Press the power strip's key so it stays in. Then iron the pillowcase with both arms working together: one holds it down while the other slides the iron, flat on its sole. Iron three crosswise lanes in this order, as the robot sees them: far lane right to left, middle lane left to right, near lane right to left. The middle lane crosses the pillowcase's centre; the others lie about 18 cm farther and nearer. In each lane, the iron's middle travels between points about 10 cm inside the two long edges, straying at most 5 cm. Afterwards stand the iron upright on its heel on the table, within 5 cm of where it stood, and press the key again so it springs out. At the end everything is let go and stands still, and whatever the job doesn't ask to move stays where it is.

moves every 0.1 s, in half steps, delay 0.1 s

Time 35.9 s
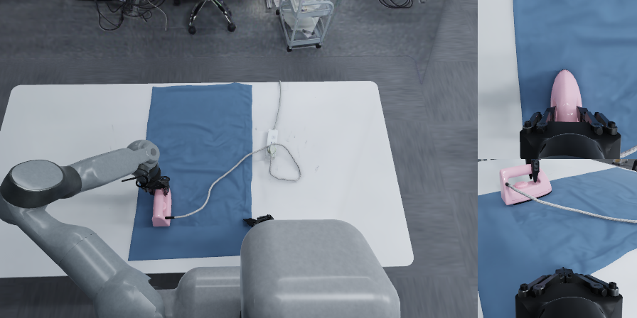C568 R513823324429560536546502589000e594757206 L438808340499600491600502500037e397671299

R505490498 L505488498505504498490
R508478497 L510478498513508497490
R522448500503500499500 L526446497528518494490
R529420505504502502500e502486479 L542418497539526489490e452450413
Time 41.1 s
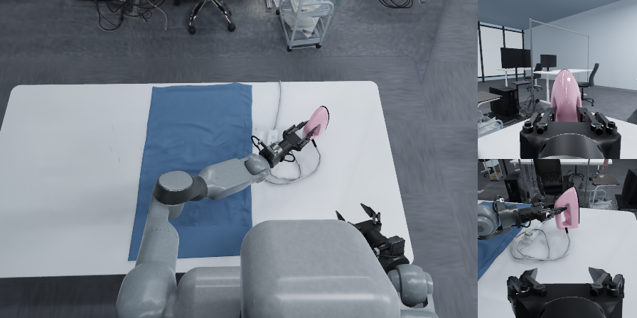C568 R599774324473557577595504531089e607714172 L579784404573502568568498427037e460732314

L475564478504500496490e510562454
L481552484504500497490e510556454
L484532496
L489526499
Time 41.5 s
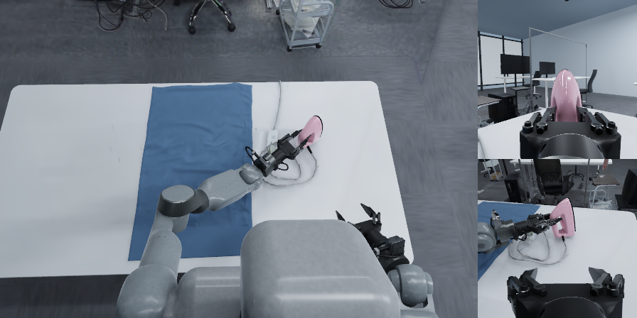C568 R599774324473557577595504531089e607714172 L575794400574496567568499426037e461741307

L500514496
L503508495
L503508495
L503508495
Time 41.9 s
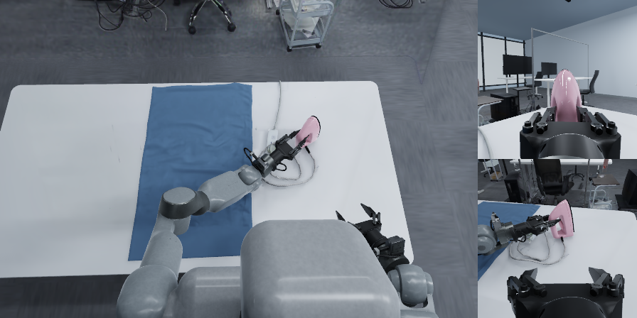C568 R599774324473557577595504531089e607714172 L574795400573495568568499427037e462742306

L503508495
L503508495
L503508495
L503506495
L500506496
L500506496
L499506497
L499504497
L499504497
L500504500
L500502500
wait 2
L497502501500500500521
L497502501500500500521
L499500502500500500519
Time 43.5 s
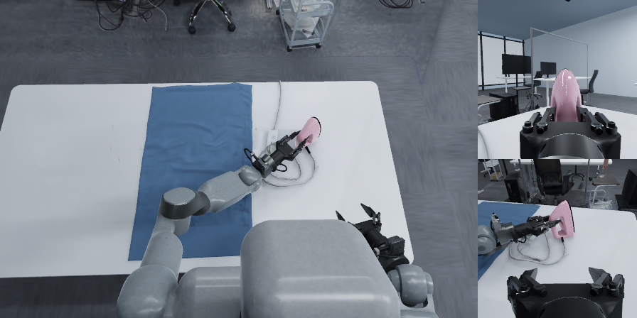C568 R599774324473557577595504531089e607714172 L574796400574496568568499426045e462742306

L498496504500500500506
L498496504
L499496502
L499496502
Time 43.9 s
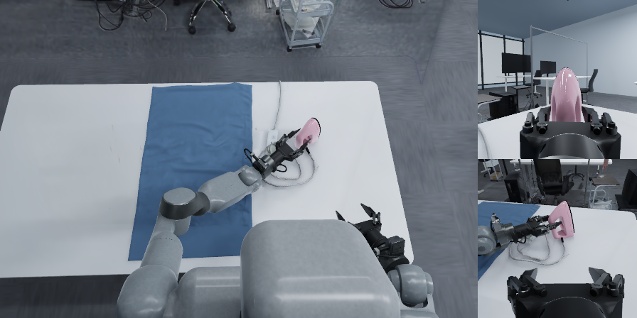C568 R599774324473557577595504531089e607714172 L574796400574496568568498426057e461743306

L490496493
L480494483
L459490461
L446484443e403514471
L447484446495500502460e401512466
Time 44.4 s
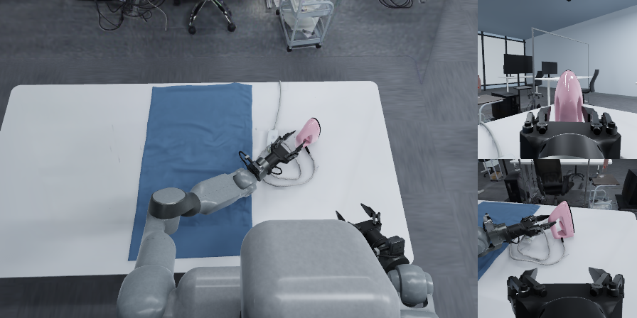C568 R599774324473557577595504531089e607714172 L567795395573496568568500426057e452742306

L455482457490498502460
L467486477481496515460
L464500495471494526472
L457500505460492536485
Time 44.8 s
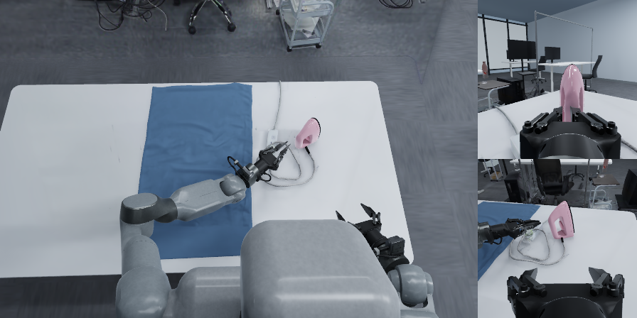C568 R599774324473557577595504531089e607714172 L556796390571512570570498429009e435740302

L446508509451488544500e458450521
L447498511451488544500e482454527
L452498511452488541500
L457500514462492535500
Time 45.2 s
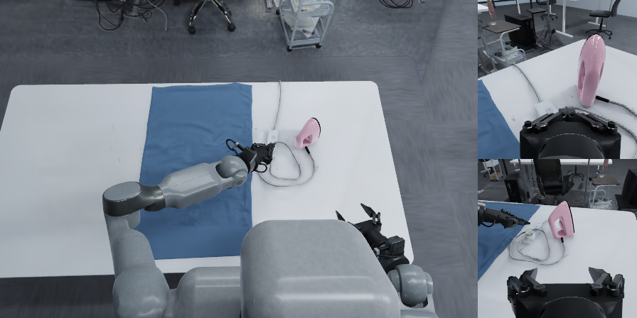C568 R599774324473557577595504531089e607714172 L544801391553557562577497437000e429730307

L467498517472494528500
L471506512481494520500
L484502510489496512500e516458530
L490502506495498506500e508464524
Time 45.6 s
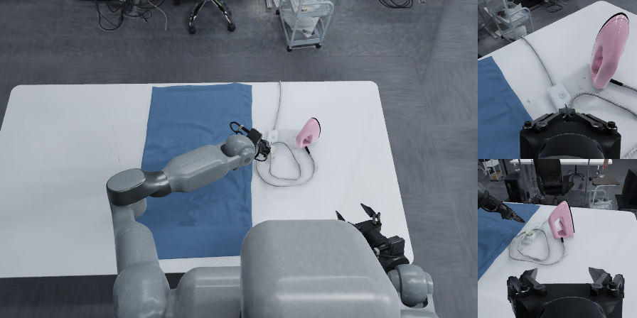C568 R599774324473557577595504531089e607714172 L538802393539577551580499440000e433724314

L495498509
L497504501
hold
hold
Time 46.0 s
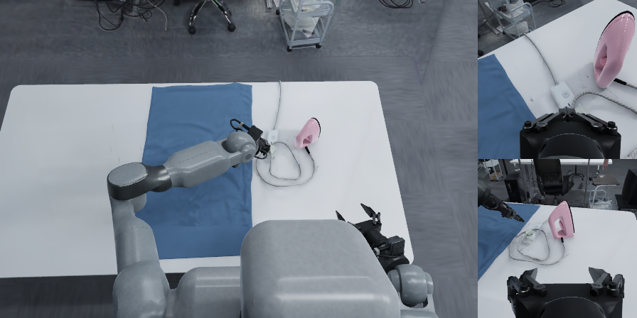C568 R599774324473557577595504531089e607714172 L537801394537578551581500441000e434720316

hold
L506506505
L512512513
L525524531
L531534545e562482529
L529536548e566478529
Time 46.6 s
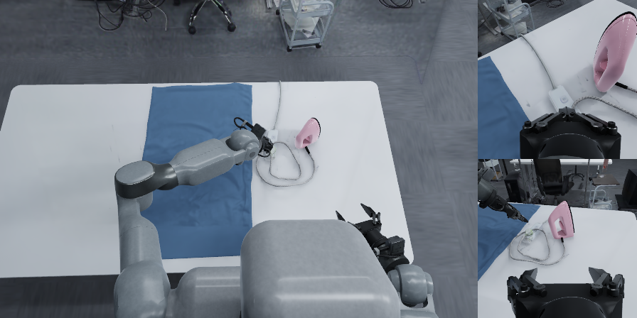C568 R599774324473557577595504531089e607714172 L542804398538578550580499440000e440720318

L517530551
L507528535
L500528518
L496526504
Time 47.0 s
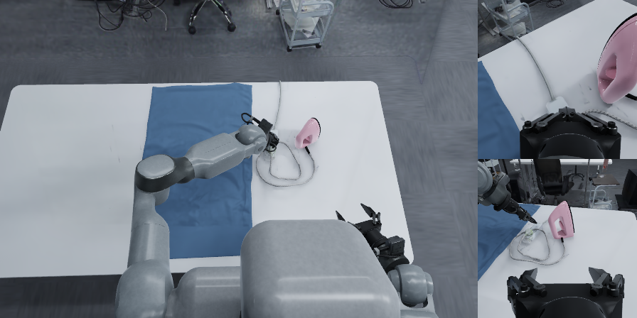C568 R599774324473557577595504531089e607714172 L547810405538578551580500441000e450718321

L497518501
L498512499e506490505
L498510499e506488505
L499506502
